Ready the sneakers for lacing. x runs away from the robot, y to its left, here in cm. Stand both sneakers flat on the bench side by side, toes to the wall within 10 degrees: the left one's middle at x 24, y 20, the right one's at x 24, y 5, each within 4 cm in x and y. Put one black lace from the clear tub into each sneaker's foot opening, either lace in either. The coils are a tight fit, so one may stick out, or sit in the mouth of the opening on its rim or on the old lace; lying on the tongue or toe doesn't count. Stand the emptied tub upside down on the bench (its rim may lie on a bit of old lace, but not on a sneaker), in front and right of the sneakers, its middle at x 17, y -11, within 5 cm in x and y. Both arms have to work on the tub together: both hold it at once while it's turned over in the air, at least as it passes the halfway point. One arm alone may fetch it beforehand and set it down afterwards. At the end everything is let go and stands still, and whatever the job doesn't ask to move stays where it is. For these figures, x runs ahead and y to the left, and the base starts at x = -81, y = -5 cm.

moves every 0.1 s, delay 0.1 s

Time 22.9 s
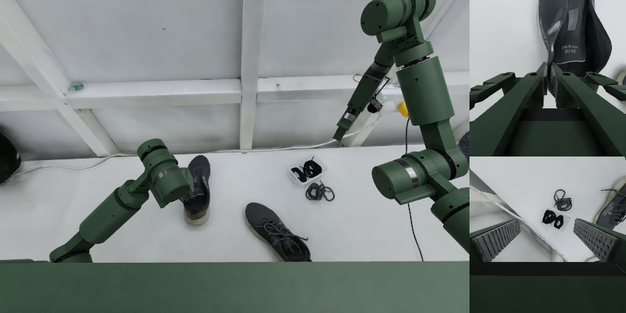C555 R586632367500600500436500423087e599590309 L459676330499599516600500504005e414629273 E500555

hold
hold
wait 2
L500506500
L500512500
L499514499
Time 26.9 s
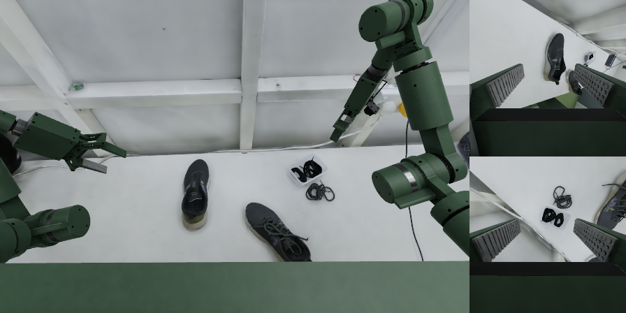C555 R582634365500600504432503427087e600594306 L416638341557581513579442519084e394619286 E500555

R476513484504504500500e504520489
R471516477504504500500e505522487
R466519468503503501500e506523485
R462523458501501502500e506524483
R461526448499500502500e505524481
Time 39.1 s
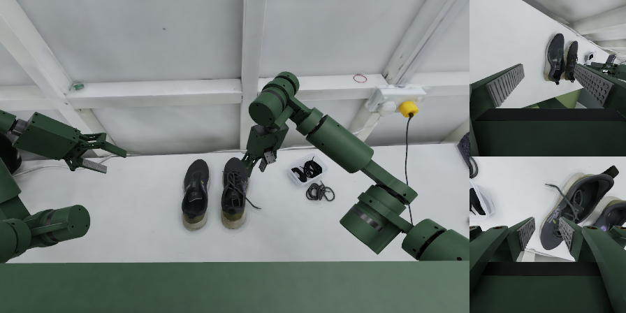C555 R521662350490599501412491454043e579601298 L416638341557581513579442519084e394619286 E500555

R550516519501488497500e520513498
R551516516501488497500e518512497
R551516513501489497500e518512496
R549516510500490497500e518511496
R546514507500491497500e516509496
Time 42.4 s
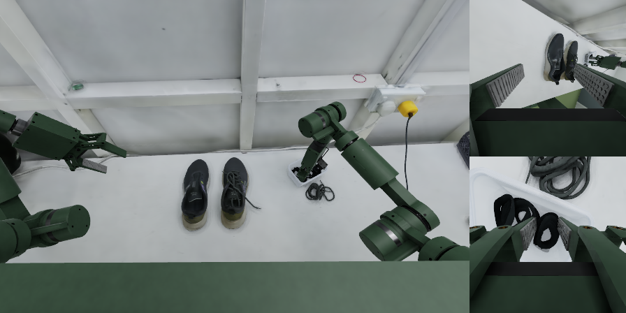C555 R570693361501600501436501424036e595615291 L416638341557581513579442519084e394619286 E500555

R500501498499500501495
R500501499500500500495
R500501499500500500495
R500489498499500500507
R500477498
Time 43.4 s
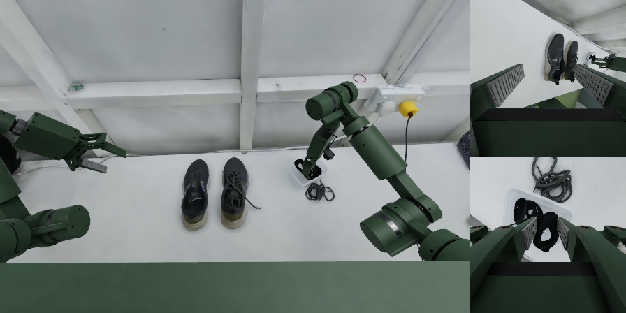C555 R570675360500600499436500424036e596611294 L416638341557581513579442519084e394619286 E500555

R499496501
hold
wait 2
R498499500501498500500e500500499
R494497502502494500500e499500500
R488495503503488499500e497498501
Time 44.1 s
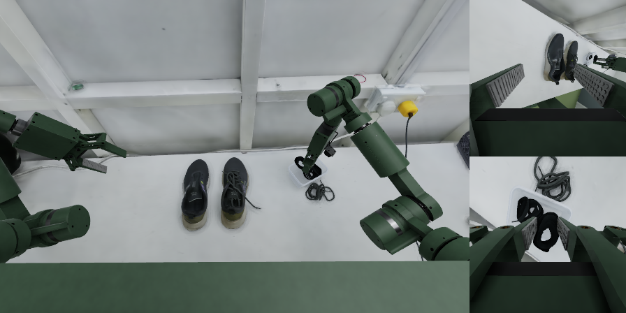C555 R569674361500600501439501421036e595611295 L416638341557581513579442519084e394619286 E500555

R481492504504483499500e495497501
R475490504505478499500e494496502
R469489504506473498500e493496502
R465488502506469497500e492495502
R461487499506466497500e491495502
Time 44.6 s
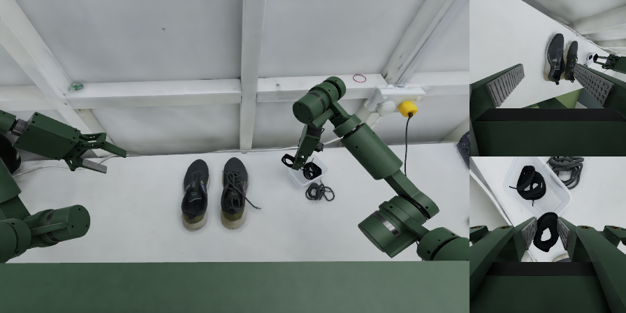C555 R556669362501600510475510404036e593609295 L416638341557581513579442519084e394619286 E500555

R457488496507464496500e491495501
R454489492507462495500e490495501
R453490488506460495500e490495501
R453492484506460494500e490495501
R455494479506460493500e490495500
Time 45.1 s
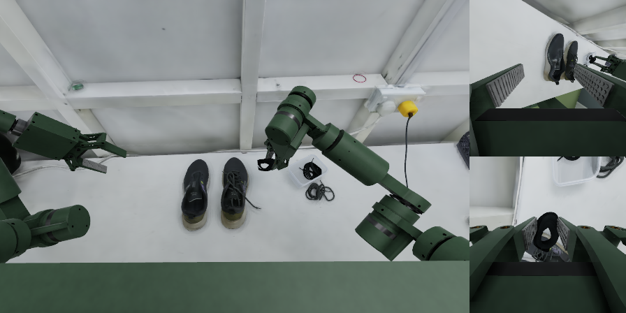C555 R529663357497597522553521418036e587607296 L416638341557581513579442519084e394619286 E500555

R457496475505461493500e490496500
R460499474505463493500e491496500
R464501473505465493500e491496500
R469502472504467493500e492497499
R474503473503471494500e492497499
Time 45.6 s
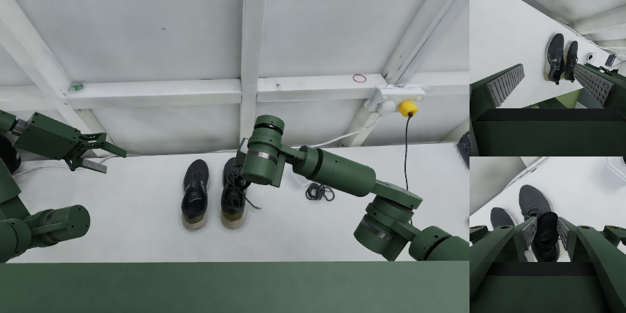C555 R509663343492596527595515474036e582604296 L416638341557581513579442519084e394619286 E500555

R479503476502475495500e494497499
R484503480502480495500e495497500
R488503485502486497500e496498500
R493502491501492498500e498499500
R498501497500497499500e499499500
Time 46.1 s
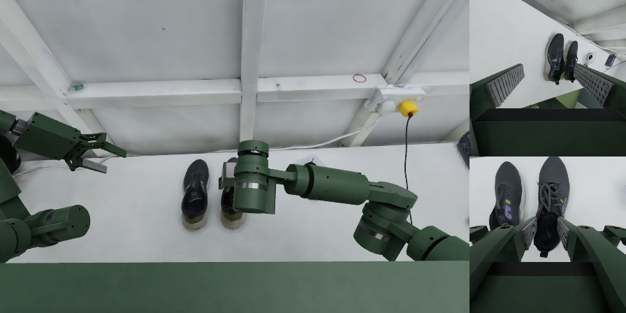C555 R501664333490596527599508506036e580603296 L416638341557581513579442519084e394619286 E500555

hold
hold
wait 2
R500505500
R500511500
R501513500
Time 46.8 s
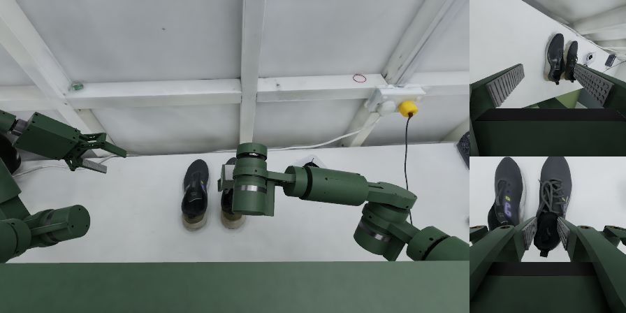C555 R500667333490596527599509507036e579604295 L416638341557581513579442519084e394619286 E500555

R501514500
R501514500e500510491
R501514500e500511491
R500508498500500500514
R500502499500500500512
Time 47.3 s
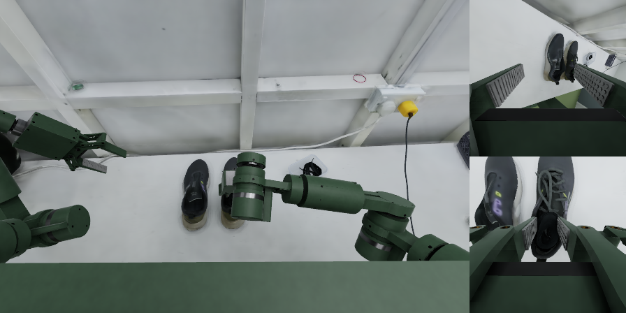C555 R501673333490596528599508507038e580608292 L416638341557581513579442519084e394619286 E500555

R500500500500500500509
hold
hold
hold
R500493500
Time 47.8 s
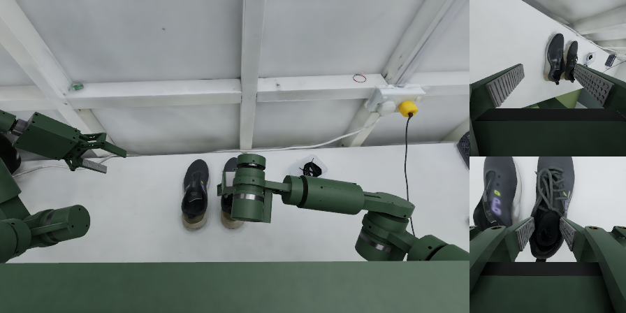C555 R501673333490596528599508507046e580608292 L416638341557581513579442519084e394619286 E500555

R500487500
R499477500500500500522
R499468500500500500522
R498473500500500501516
R499482501
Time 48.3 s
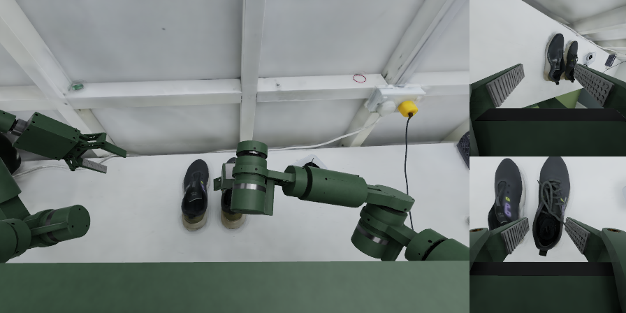C555 R501663333490596527599508507065e578604294 L416638341557581513579442519084e394619286 E500555

R500491501e495502496
R499497500e495504495
R499501498
hold
hold
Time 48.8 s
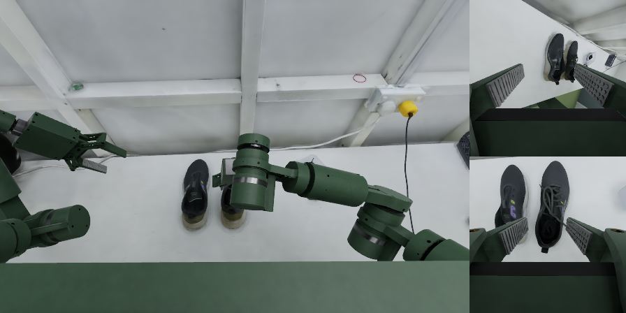C555 R501659333490596527599509507066e577604294 L416638341557581513579442519084e394619286 E500555

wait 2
R501499502500501500500e500499500
R503498507500506501500e500499500
R507496514500512503500e502500501
R511494521499517505500e504500501
R516494527498522506500e504501501
R521494531498526507500e505501501
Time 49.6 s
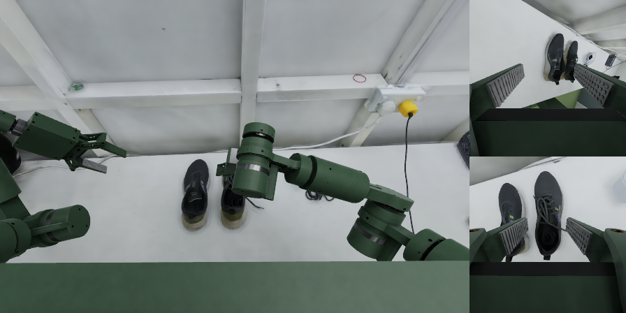C555 R505657342491595528597515481066e578604294 L416638341557581513579442519084e394619286 E500555

R525494533498530508500e506501502
R530496535497533508500e506501502
R535498535497536508500e506501502
R539500533496538509500e507502501
R543503530495539509500e507503501
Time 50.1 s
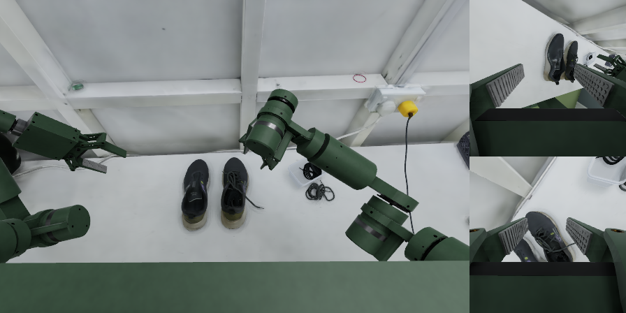C555 R520656359494596528567525430066e581605295 L416638341557581513579442519084e394619286 E500555

R546506526495540508500e507502501
R547509522495540508500e508503501
R547513517494540508500e507503501
R546515511493540507500e506502501
R544517506493538505500e506502501
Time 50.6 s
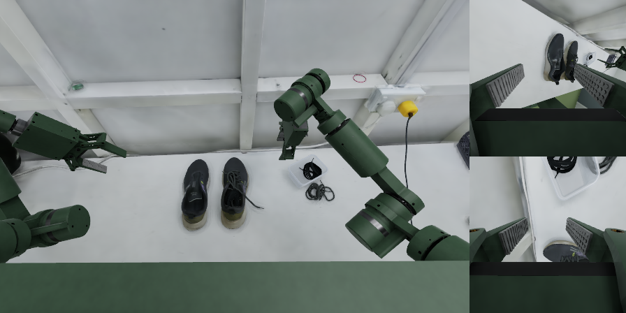C555 R548662371499598520486519403066e585607296 L416638341557581513579442519084e394619286 E500555

R542518503493536504500e506502500
R538518499493534504500e505503500
R533518495494531504500e505503499
R529518493494528503500e505503499
R525517492494525502500e503501500
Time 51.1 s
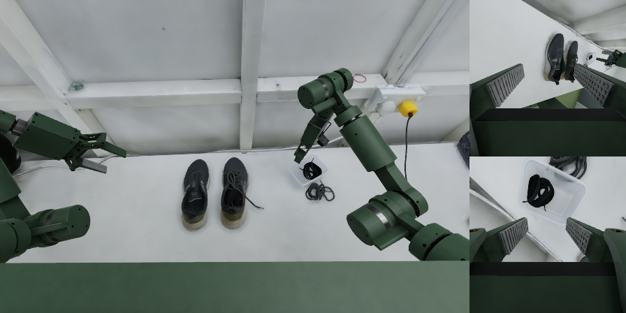C555 R568672370500600507430505429066e587608296 L416638341557581513579442519084e394619286 E500555

R520514492494521501500e502501500
R515511492495516501500e502500501
R510507495497511501500e502501500
R506505497499506500500e501501500
R502502499e501501499
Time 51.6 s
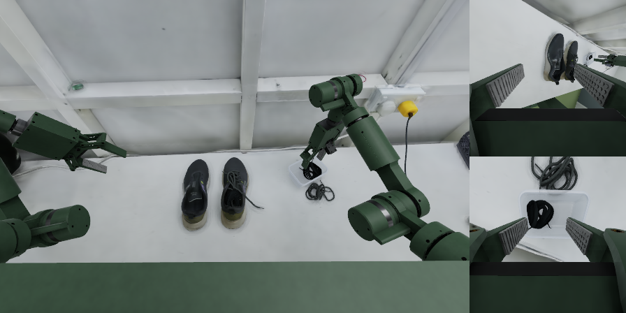C555 R575677367500600500413500450066e588609296 L416638341557581513579442519084e394619286 E500555

hold
hold
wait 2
R500505498
R500511497
R500511497
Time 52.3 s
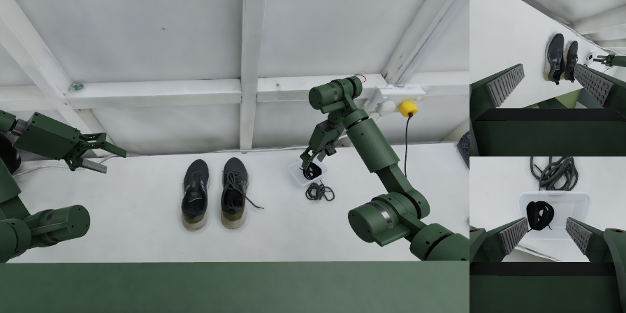C555 R575679367500600500413500450066e589609295 L416638341557581513579442519084e394619286 E500555

R500511498
R500513499
R500514498
R500514498
R500513499
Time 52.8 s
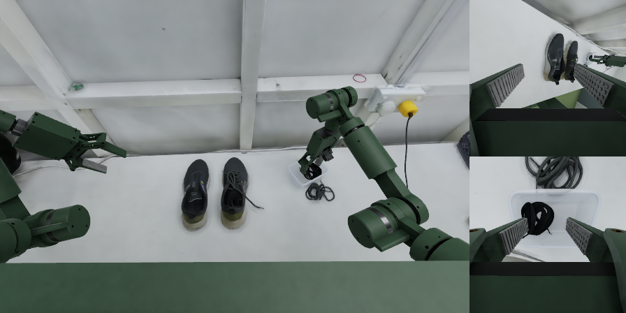C555 R575686366500600501413500451066e589612293 L416638341557581513579442519084e394619286 E500555

R500512499
R500507499
R500506499
R500509500
R501509499
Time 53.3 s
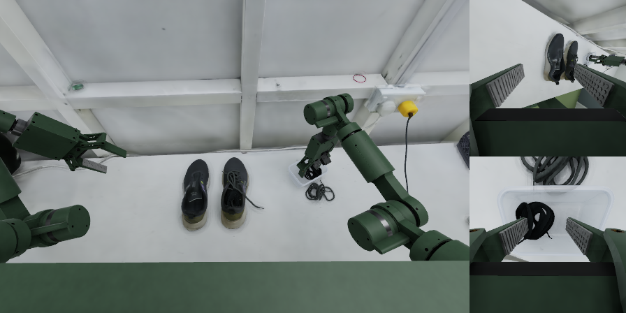C555 R574691366500600500413500451066e589613292 L416638341557581513579442519084e394619286 E500555

R501508499
R500506500
R497502498
R495500497
R495500497
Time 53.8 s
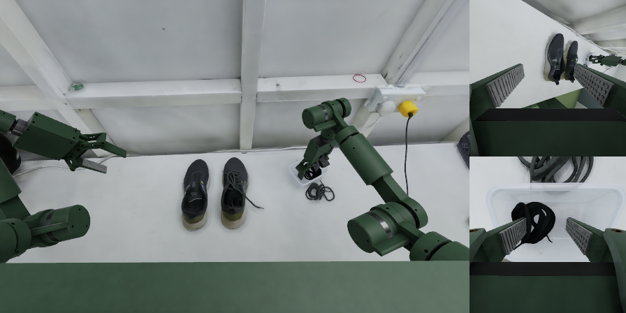C555 R574694365500600500413500450066e588613291 L416638341557581513579442519084e394619286 E500555

R495500498
R496500498
R496500498
R496500498
R497500498
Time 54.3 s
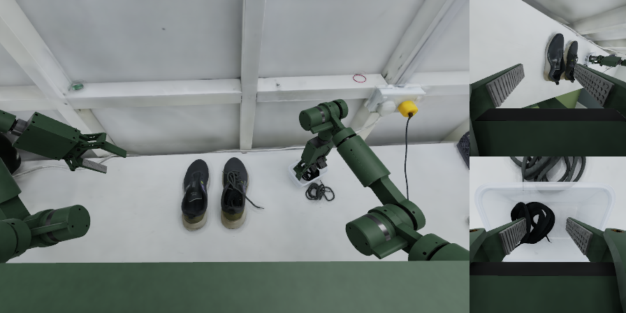C555 R572694364500600500413500450066e587614291 L416638341557581513579442519084e394619286 E500555

R497500498
R497500498
R498499499
hold
R500495500
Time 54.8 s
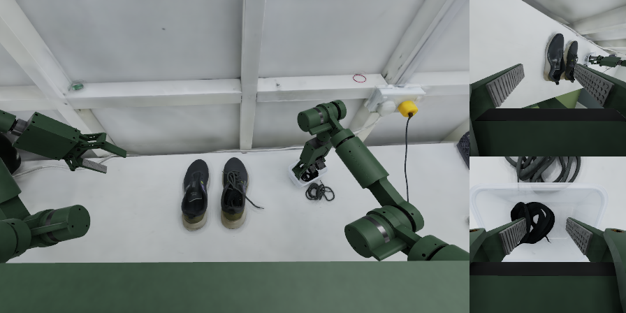C555 R571694363500600500413500450066e587614290 L416638341557581513579442519084e394619286 E500555

R500491500
R499494500
hold
hold
hold
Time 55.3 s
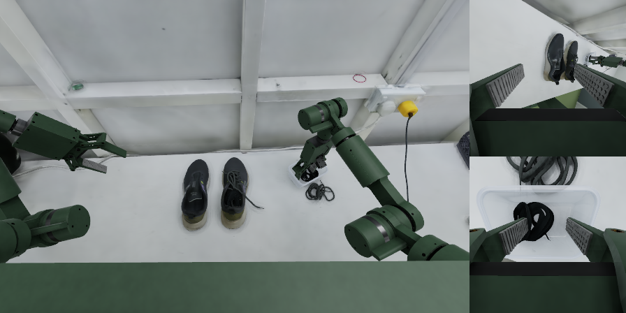C555 R570692363500600500413500450066e587614290 L416638341557581513579442519084e394619286 E500555

R505502503500502500500
R510504506500504500500
R510504506500503500500
R506507504
R504511502500501500500
R503510501
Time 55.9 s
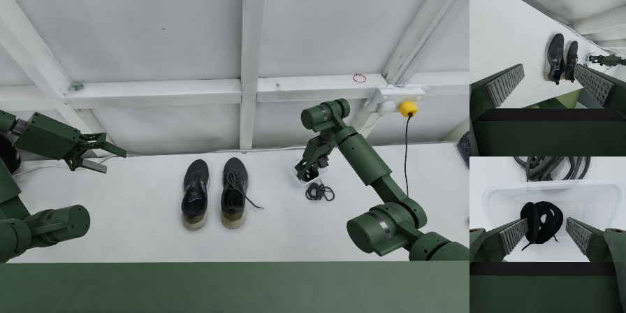C555 R574695365500600501411500454066e588613292 L416638341557581513579442519084e394619286 E500555

R502504501499501500495
R500500500499501500495
R500499500500500500495
R500500500500500500495
R500501500500500500495
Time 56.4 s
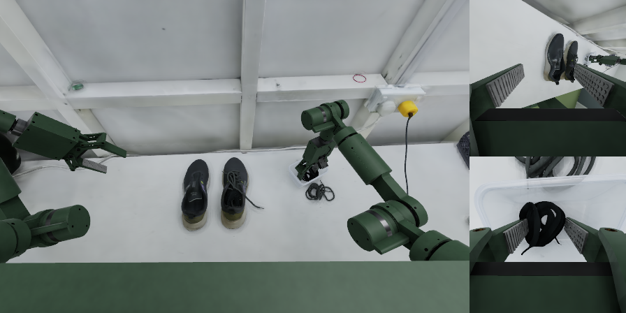C555 R575696366500600500411500455061e588613292 L416638341557581513579442519084e394619286 E500555

R500500500500500500495
R500488500500500500495
R500476499500500500495
R500466501501500500495
R500461501501500500495
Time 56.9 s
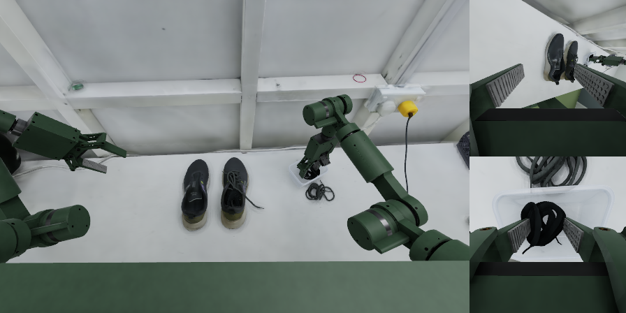C555 R575690365500600500411500455056e588612293 L416638341557581513579442519084e394619286 E500555

R499467502500500500495
R499474502500500500507
R500486501
R500496501
hold
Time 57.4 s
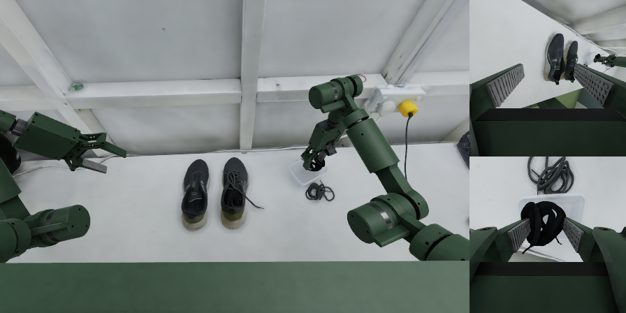C555 R575677366501600500411500455056e588609295 L416638341557581513579442519084e394619286 E500555

hold
R497499501501498500500e500500500
R489496505502493500500e498499500
R478492509504486500500e495496501
R467487512506479500500e492495502
R457484513507473499500e489493502
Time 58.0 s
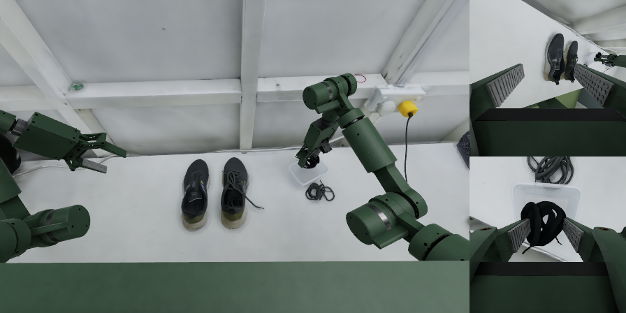C555 R568674368500600505419503441056e586608295 L416638341557581513579442519084e394619286 E500555

R448482513509468499500e487491502
R439480510510464498500e486491501
R432479504510460497500e484488502
R426479498510457496500e482487501
R423482490510456494500e481487500
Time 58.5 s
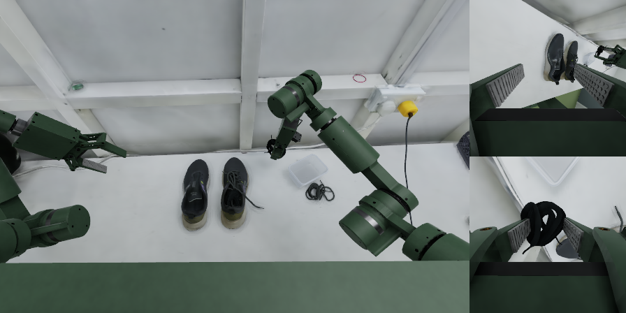C555 R535664373495598520474518405056e579604296 L416638341557581513579442519084e394619286 E500555

R423485482511455493500e480487499
R424488475511454492500e481488498
R428493468509455492500e480487497
R434497463509456491500e480488496
R441501459509458491500e481489496
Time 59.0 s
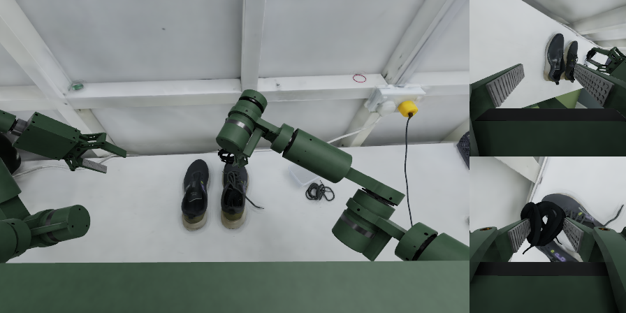C555 R491658357484594530565533431056e568596295 L416638341557581513579442519084e394619286 E500555

R449505458508461491500e483489495
R458508459507465491500e483489495
R466510462506469491500e485491495
R474511467505474492500e487492495
R481509473504480494500e490495496
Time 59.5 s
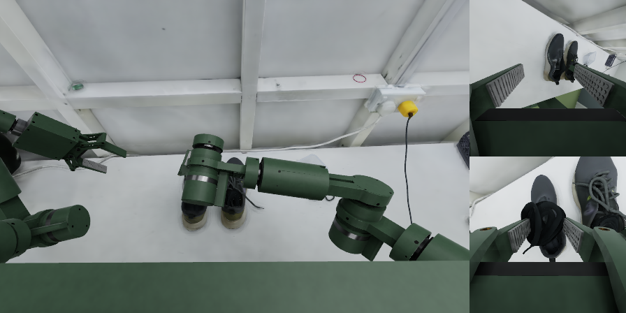C555 R471662338480593530595526484056e560592292 L416638341557581513579442519084e394619286 E500555

R488507480503485496500e494497497
R494504488502491497500e497498498
R498501496501497499500e498498499
hold
hold
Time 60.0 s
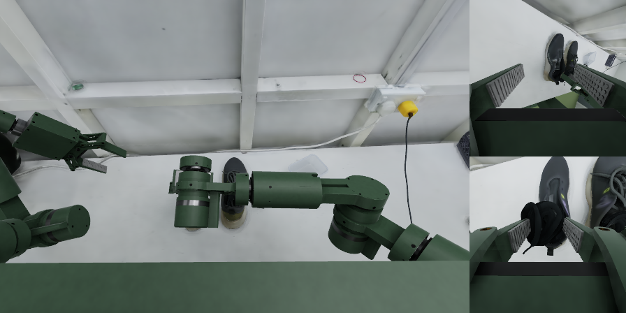C555 R466665330479593530598521503056e558591291 L416638341557581513579442519084e394619286 E500555

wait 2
R500506500
R500512500
R501514500
R501513500
R501514500e498511491
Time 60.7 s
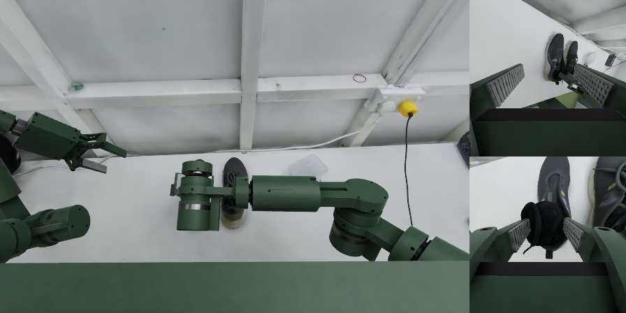C555 R466670331479593530598521503056e558593290 L416638341557581513579442519084e394619286 E500555

R500514500e497512490
R499508498499500500514
R500501499499500500512
R500500499500500500510
hold
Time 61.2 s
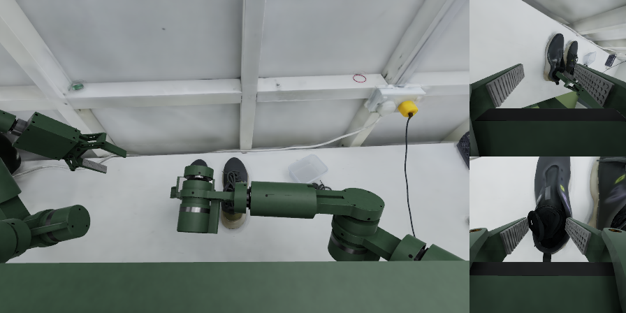C555 R466674331479593530598521503066e557596288 L416638341557581513579442519084e394619286 E500555

hold
hold
hold
R500493500
R500486500
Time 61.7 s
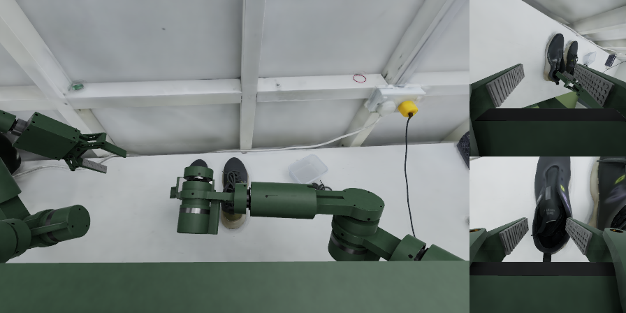C555 R466673331479593530598521503066e557595288 L416638341557581513579442519084e394619286 E500555

R500476501500500500495
R499469500500500500495
R499474500500499500495
R499482500500499500495e497499498
R499491501500500500495e497503496
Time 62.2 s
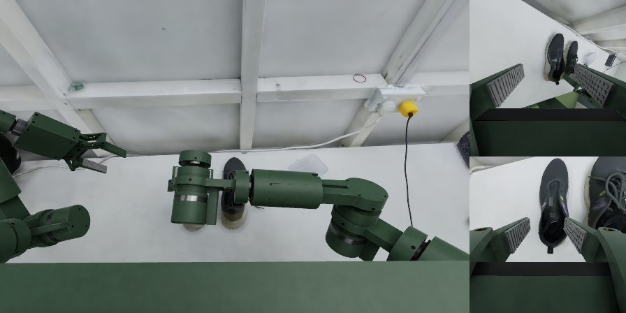C555 R466661331479593530598520504060e557591290 L416638341557581513579442519084e394619286 E500555

R498498499500500501495
R500499500500500500495
R501500500500500500495
R500500500500500500495
R500500500500500500495
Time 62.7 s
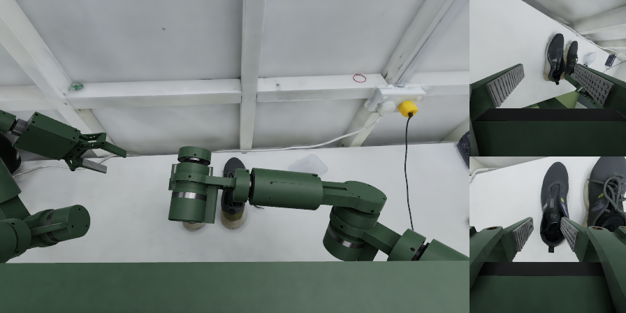C555 R466660331479593530598521504049e556592289 L416638341557581513579442519084e394619286 E500555

R499499499500500500495
R500500500500500500495
R500500500500500500495
R500500500500500500495
R500500500500500500495
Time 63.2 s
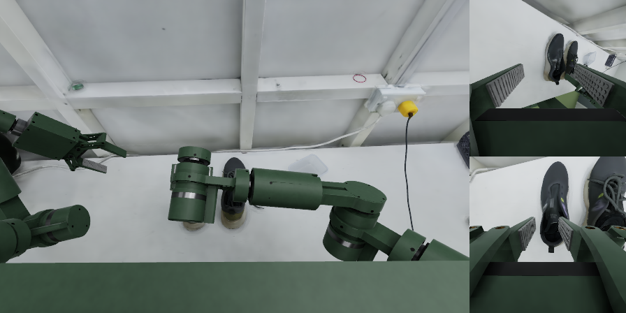C555 R466660331479593530598521504039e556592289 L416638341557581513579442519084e394619286 E500555

R500500500500500500495
R500500500500500500495
hold
hold
hold
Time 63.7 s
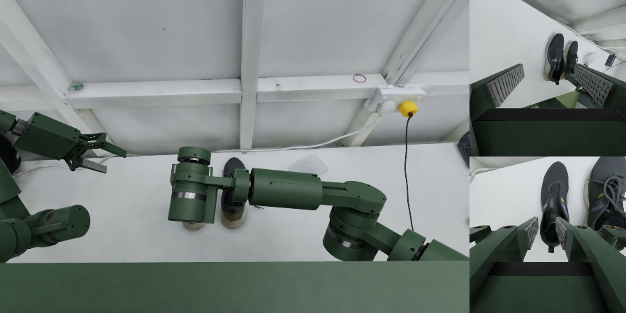C555 R466660331479593530598521504032e557592289 L416638341557581513579442519084e394619286 E500555

R501499501e501501500
R502497504501502501500e502504499
R504496507501503502500e504508498
R508495511501504503500e505512496
R512494516501507503500e507516494
R518494519502509503500e507518492
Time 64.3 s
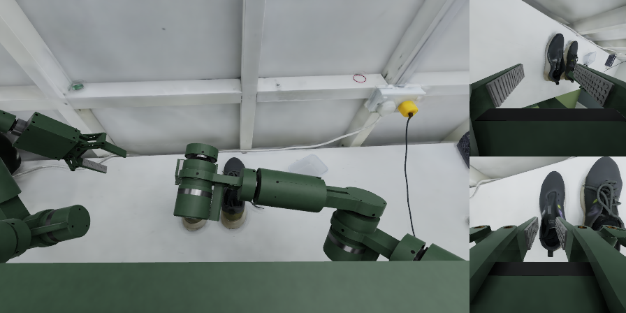C555 R470657336478592533597524497032e559598287 L416638341557581513579442519084e394619286 E500555

R525494523502511504500e510521491
R533497526501514504500e511523489
R543500528501516503500e510524486
R553504528501518502500e511525484
R564509526501521500500e512525482
